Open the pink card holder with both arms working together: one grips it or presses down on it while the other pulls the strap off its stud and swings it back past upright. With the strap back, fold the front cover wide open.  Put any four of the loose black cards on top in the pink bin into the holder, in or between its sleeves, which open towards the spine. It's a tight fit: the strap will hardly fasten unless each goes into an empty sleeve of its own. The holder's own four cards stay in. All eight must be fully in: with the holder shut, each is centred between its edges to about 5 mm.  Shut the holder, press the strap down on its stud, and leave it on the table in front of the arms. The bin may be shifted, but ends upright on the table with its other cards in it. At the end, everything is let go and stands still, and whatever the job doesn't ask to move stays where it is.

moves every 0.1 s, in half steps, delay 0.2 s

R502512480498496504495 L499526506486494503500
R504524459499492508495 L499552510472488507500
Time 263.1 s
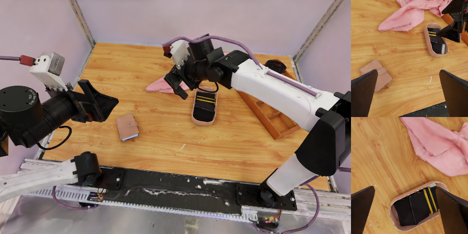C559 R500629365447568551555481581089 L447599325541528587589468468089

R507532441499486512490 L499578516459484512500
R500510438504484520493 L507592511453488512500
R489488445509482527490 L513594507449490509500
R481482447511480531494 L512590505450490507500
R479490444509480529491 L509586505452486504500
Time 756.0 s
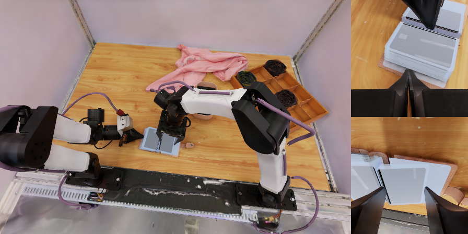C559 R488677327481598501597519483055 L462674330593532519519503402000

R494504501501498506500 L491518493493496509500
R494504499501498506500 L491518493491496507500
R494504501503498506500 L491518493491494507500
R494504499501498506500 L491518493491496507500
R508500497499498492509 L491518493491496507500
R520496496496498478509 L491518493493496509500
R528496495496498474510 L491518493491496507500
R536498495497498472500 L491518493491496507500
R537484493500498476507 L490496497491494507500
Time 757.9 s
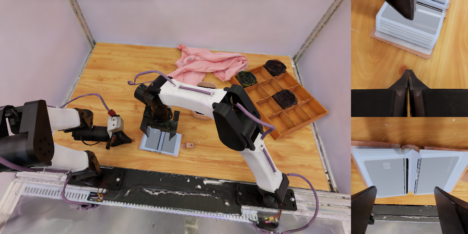C559 R478672329498600499599502485088 L451673323589544512515497401000

R473480492499502494500 L495482509509502493500
R483480491499502494500 L493484509507500493500
R485482493 L493484509507500493500
R491480495 L495482512507500493500
R491480495500502498500 L499480516507498493500
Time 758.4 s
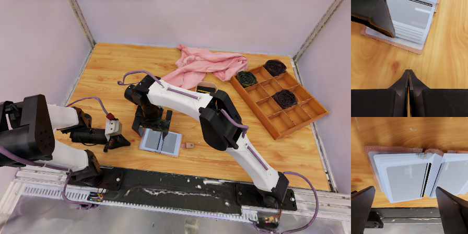C559 R472674330501600498599499485088 L449673321589544510513497401000

R488478497 L500480520507498493500
R482480498502502498500 L500480520505496493500
R484482495 L500480520505496493500
R489480493 L502482518505496493500
R499476492 L503486512503496494500
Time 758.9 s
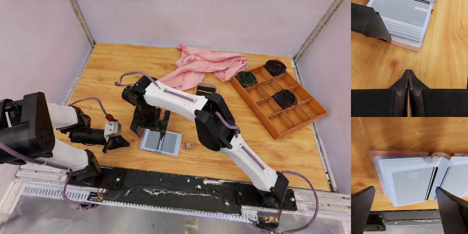C559 R470675331502600498599497485088 L448673322589545510511499401000

R501470494 L505488508503496494500
R498470496 L505490508503496494500
R496470496 L505492506504498496500
R496472498 L503494506
R496476498 L500496504
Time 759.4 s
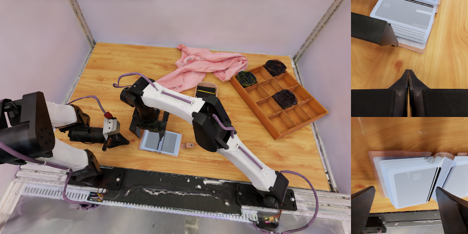C559 R470675330504600497599495484088 L449671323590542511513499401000

R498482498
R496482500
R496484502
R496484504
R496486504
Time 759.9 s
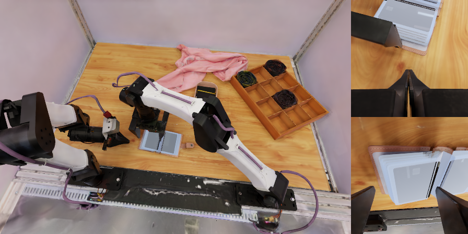C559 R470674329505600497599495484088 L449671323590542512513500401000

R496486502
R496488502
R498492502
hold
hold
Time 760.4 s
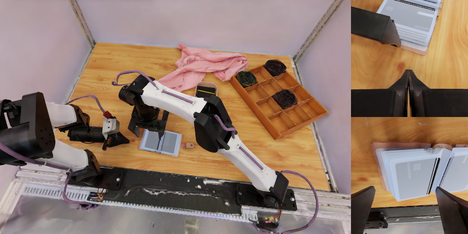C559 R470672330503600498599496484088 L449671323590542512513501401000

R500504500
R500504500
R500504500
R500504500
R500504500
R500504500
R500504500
R500504500
R500514500498500496500
R502522500497500492500
R502530498497500490500
R509540493495500486500
R517554488492500483500
R517554486492500483500
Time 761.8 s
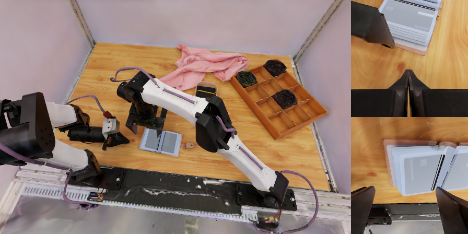C559 R468670331501600500599499484088 L449671323590542512513501401000

R513548491495500486500
R509544491495500486500
R509546491495500486500
R509548491495500486500
R515548489493500487500
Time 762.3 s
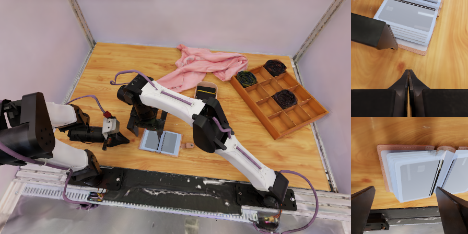C559 R468673331504600500599496484088 L449671323590542512513501401000

R515540489493502487500
R513536491493502489500
R513536491493502489500
R513536491495502488500
R513534491495502488500
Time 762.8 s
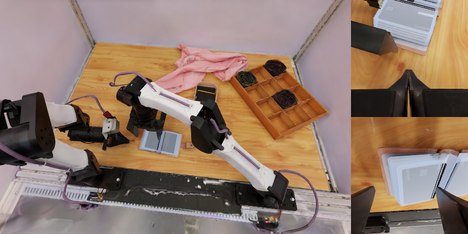C559 R468674331505600499599495484088 L449671323590542512513501401000

R511532491495500490500
R509520493495500492500
R502512496
R498504498
R498504498
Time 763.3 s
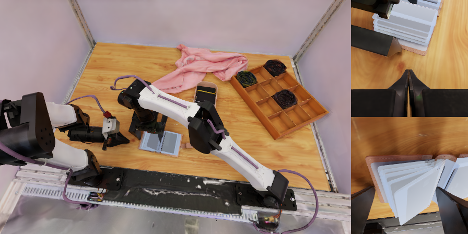C559 R470678330511599497598489484088 L449671323590542512513501401000

R498504500
R498504498
R498504498
R498504500
R498504500
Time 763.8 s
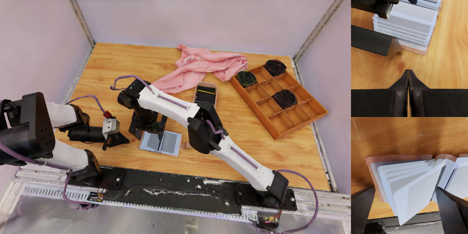C559 R470678330511599497598489484088 L449671323590542512513501401000

R498504500
R498504500
R498504500
R500504500
R498504500
R500496498500500502500
R502486498500498504500
R504468496501498510500
R506452495501500514500
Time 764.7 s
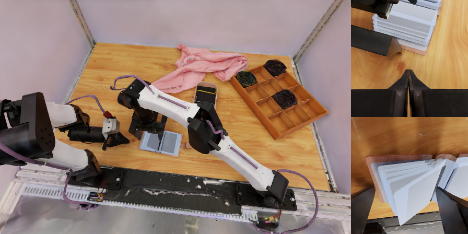C559 R470678330511599497598489484088 L449671323590542512513501401000

R506444497504500522492
R508438501505498528492
R507440505505498532488
R503442512507498533493
R497448514507498533490
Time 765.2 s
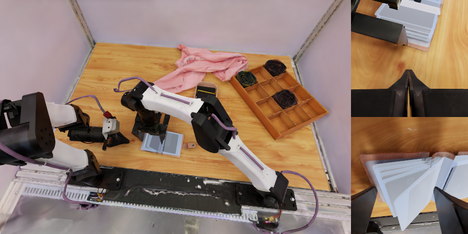C559 R473678327506600497598493484080 L449671323590542512513501401000

R501454516507498532493
R501456516504498524494
R501460516504496518500
R501462516503496514500
R505464514503496510500
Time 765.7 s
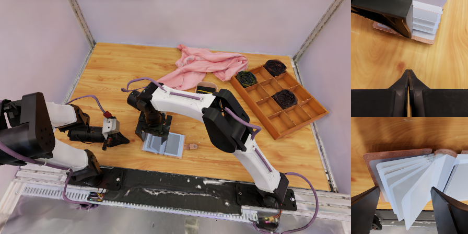C559 R473676327496600499598504483073 L449671323590542512513501401000

R505464514503496510507
R505464514503496510500
R505466514503498510500
R503468512503498508500
R499474506503500506500
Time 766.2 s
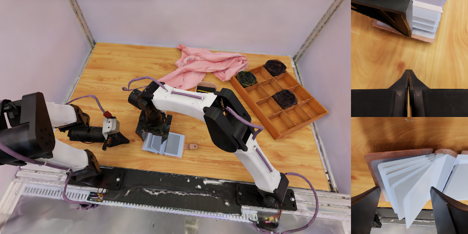C559 R474675327493600499599506484071 L449671323590542512513501401000

R494484499
R493496495
R495502494
R498504496
R498504498
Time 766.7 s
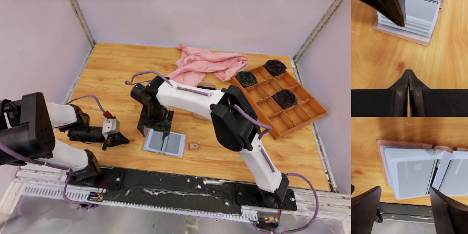C559 R474671329491600500598509484070 L449671323590542512513501401000

R498504498
R498504498
R498504498
R498504498
R498504498
R498504498
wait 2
R500504498
R500504498
R502506498
R502506498
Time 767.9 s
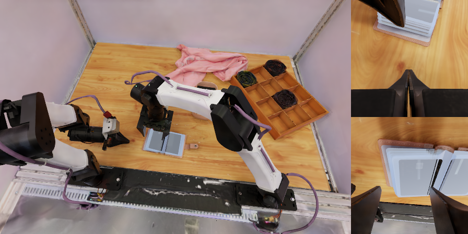C559 R474671329490600501598510484070 L449671323590542512513501401000

R506508497498500496514
R508508495497500494506
R510510495497500492509
R512508495499500490500
R510510495499500490506
R508514497499500490500
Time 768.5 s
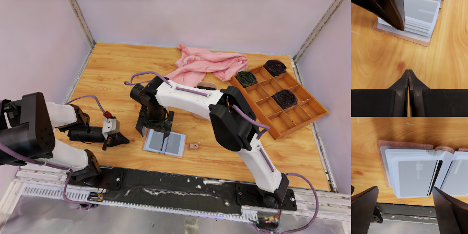C559 R474672329492600500598508484081 L449671323590542512513501401000

R506518501499500490500
R506520503501502490500
R506520503501502490505
R508518503501502490505
R508512503503500492500
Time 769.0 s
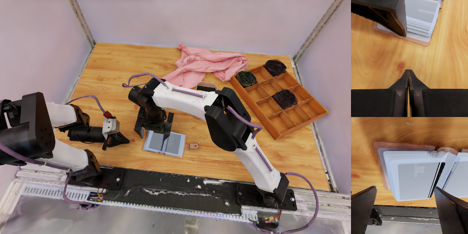C559 R473674328495600498599505484085 L449671323590542512513501401000

R509508505503500494500
R511506505503500494500
R511504505503500494500
R511504505503500494500
R511506505503500494500
R508506503
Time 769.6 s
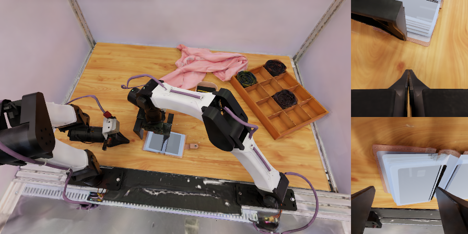C559 R473675328496600498599503485088 L449671323590542512513501401000

R506504503
R504502502
hold
hold
hold
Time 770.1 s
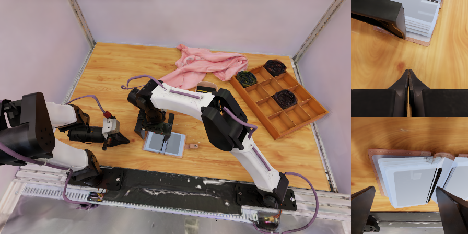C559 R475676329499600499599501485088 L449671323590542512513501401000

hold
R496498500500500498500
R496500500497500494500
R496502500497500490500
R500508496497500488500
R505510493497502484500
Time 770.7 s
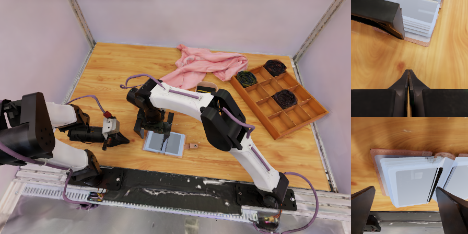C559 R473675330500600499599500485088 L449671323590542512513501401000

R505510493497502484500
R505510493497502484500
R507510493497502486500
R507508493497502486500
R507510493497500486500
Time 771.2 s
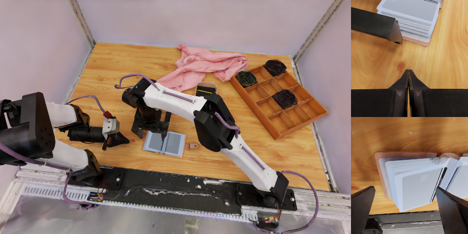C559 R472676330507600498599493485088 L449671323590542512513501401000

R507510493497500486500
R507510493497500486500
R509508493497502490500
R509508493497502492500
R507508493
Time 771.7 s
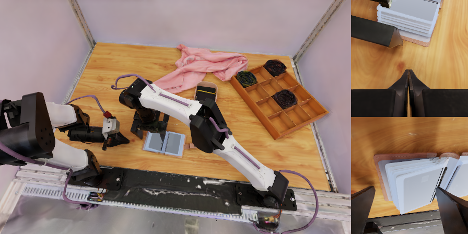C559 R472677330513599497598487485088 L449671323590542512513501401000

R507508493
R507506493
R508506495
R506506495
R506506497
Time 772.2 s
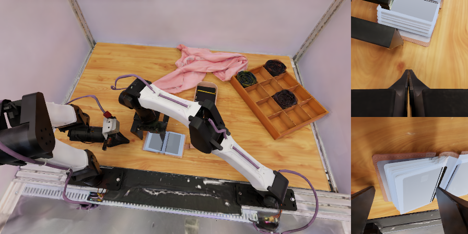C559 R473677329514599497598486484088 L449671323590542512513501401000

R504504500
R502504500
hold
hold
hold
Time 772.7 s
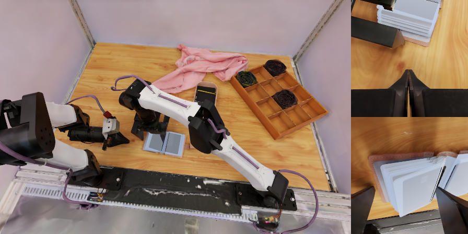C559 R473677329515599496598485484088 L449671323590542512513501401000

R504502500
R508502499
R512502499
R516504499
R516504499
R514504499498498502500
R514506499498498504500
R514506499
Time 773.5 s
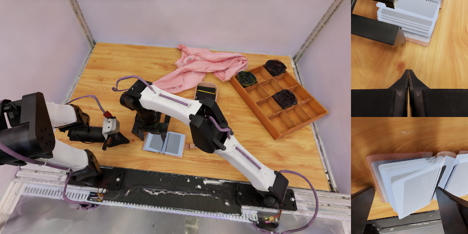C559 R474678329513599497598486484088 L449671323590542512513501401000

R512506501
R510504501
R510504501
R510504499
R510504501
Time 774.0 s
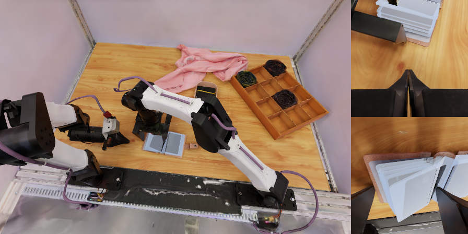C559 R474678328511599498598488483088 L449671323590542512513501401000

R510504501
R510504501
R510504501
R508504501
R506502501
R504502502498496496494
R502502504497496494494
R503502506497498492493
R501502506497498492500
R503502506499496494500
R503502506
R503504506
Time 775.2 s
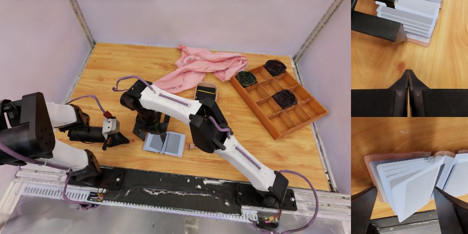C559 R474678328515599496597485484081 L449671323590542512513501401000

R503504506
R503504506
R503504506
R503504506
R503504506
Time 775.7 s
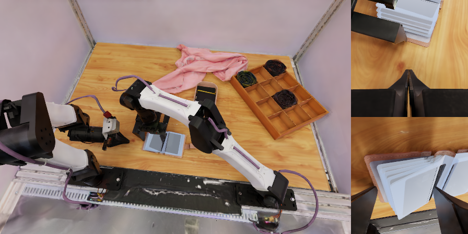C559 R474678328515599495597484484081 L449671323590542512513501401000

R502504504
R502504504
R502504504
R500494504503500506500
R498484504503500510500
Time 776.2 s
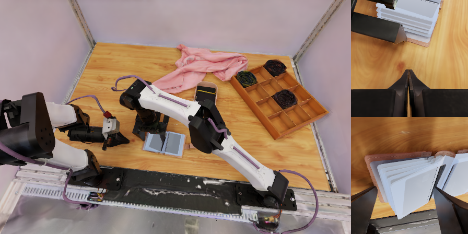C559 R474678328515599496598484485081 L449671323590542512513501401000

R500468502504500520500
R500452504505500528500
R510448501506500540505
R510444501506500546505
R501440506507502550500
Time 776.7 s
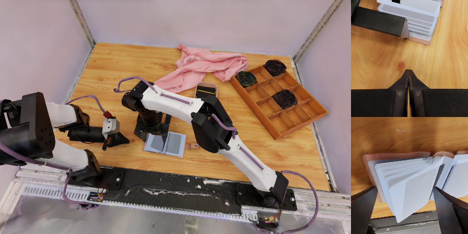C559 R477678327512599497598488486082 L449671323590542512513501401000

R485444515507502550500
R471452517507502550500
R471458511506500546500
R473458509506500544500
R473454509506502544500
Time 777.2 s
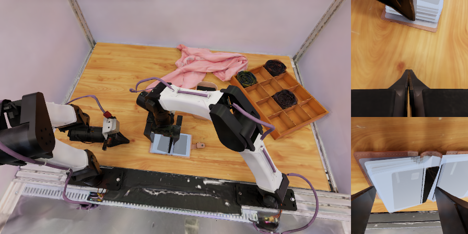C559 R484677326501600498599499486085 L449671323590542512513501401000

R477456508506502542500
R477458508503502538500
R477460508503500530500
R476462506502500526500
R476464506502500524500
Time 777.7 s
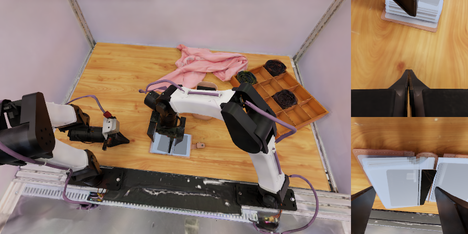C559 R485677326490599500598510485085 L449671323590542512513501401000

R476464506502500522500
R476464506502500522500
R477466508502500520500
R478468506501500516500
R484474503501500512500
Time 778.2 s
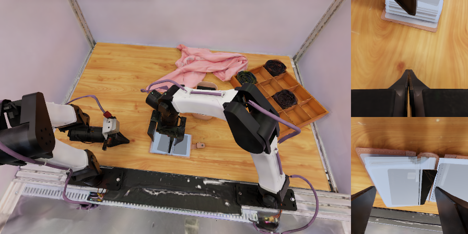C559 R484675327485599501598515485085 L449671323590542512513501401000

R492486499
R498496498
R502502498
R504504498
R504504498
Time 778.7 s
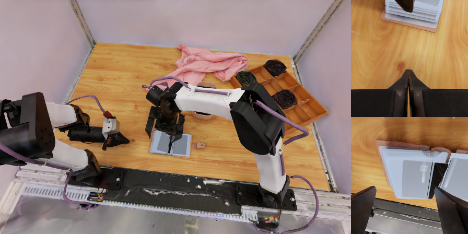C559 R481672327479598502597521485085 L449671323590542512513501401000

R504504498
R504504498
R504504498
R504504498
R504504498
R504504498
R504504498
R504504498
R504504498
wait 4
R505502506497494488500
R509502513496488478500
R507502515498488480500
R507512513500490474500
R516522503497494466500
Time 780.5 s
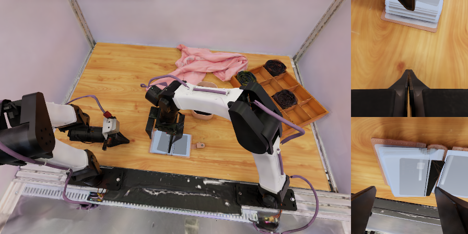C559 R481671328483599500598516487085 L449671323590542512513501401000

R512520503497496470500
R510522503500496476500
R510518497500496480500
R506516497500496480500
R498518502500496482500
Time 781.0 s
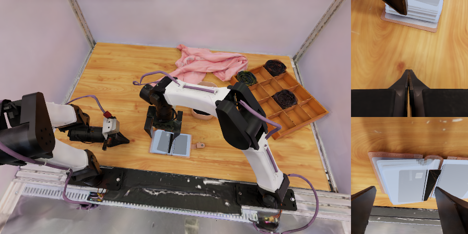C559 R484674329497600498599503488085 L449671323590542512513501401000

R498518502501498486500
R502514500501498488500
R502508500501498492500
R498506502501498494500
R496506502
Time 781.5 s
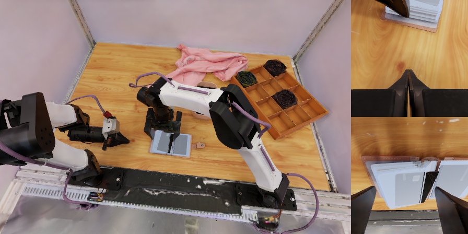C559 R484675329503600497599497490085 L449671323590542512513501401000

R494508503
R496508502
R500506500
hold
hold
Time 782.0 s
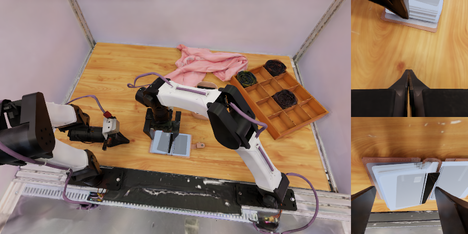C559 R483676329505600498599495490085 L449671323590542512513501401000

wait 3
R498502500
R500504500
R500506500
R500508500
R500512500500500498500
R500514498
R500516498
R500514498
R498510498
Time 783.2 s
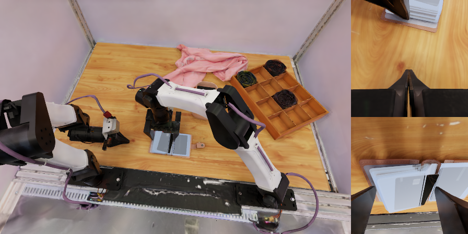C559 R484677329506600497599494491085 L449671323590542512513501401000

R498510498
R498510498
R498508500
R498510500
R498508500
R500508498
R502508498
R502506498
R504504498
R504502498
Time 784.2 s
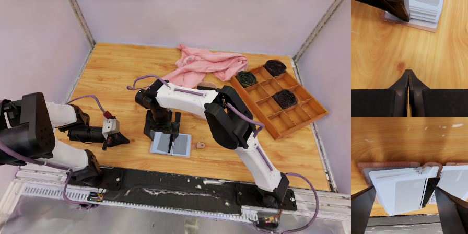C559 R484678329506600498599494491085 L449671323590542512513501401000

R504502498
R504502498
R504502498
R504502498
R500502498500500496500
R498502498499500494500
R494502501499500494493
R490502501499500494493
R490502501499500494491
R492502501499500494500
R492502501499502494494
R494502501501502494500
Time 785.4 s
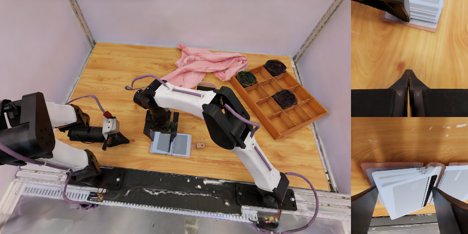C559 R483678329507600497599492491076 L449671323590542512513501401000

R492502501501502494493
R492504501501502494495
R492504501
R496504500
R496504500
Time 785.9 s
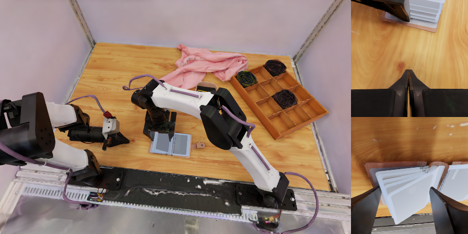C559 R482678329510600497599490491069 L449671323590542512513501401000

R496504500
R496504500
R496504500
R496504500
R496504500
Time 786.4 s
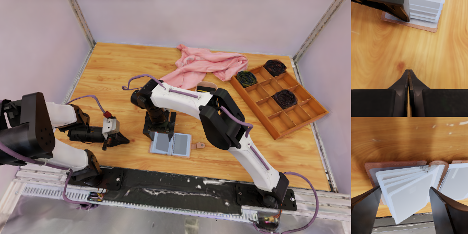C559 R482677329511599497599489490069 L449671323590542512513501401000

R496504500
R496504500
R496502500500498504500
R498500498501498508500
R498498498501498512500
R502496496499498514500
R498496496499498512510
R494496497499498510510
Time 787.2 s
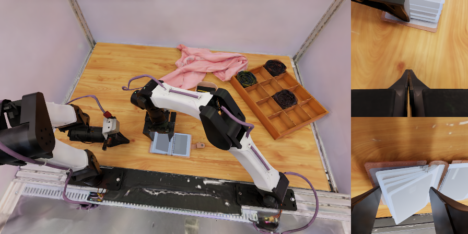C559 R482678329509600499599491490069 L449671323590542512513501401000

R492494497497498508518
R486496497497496508512
R484496497497496510509
R478498498499496512500
R478498498499496512500
